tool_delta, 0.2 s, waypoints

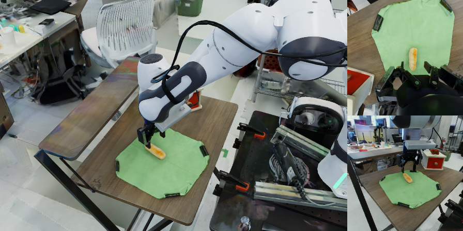R -65 812 787, 0 100 0, -68 0 -74, 70. Camera 874, 0 66 75, 100 0 0

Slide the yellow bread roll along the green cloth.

R500500502500500500499
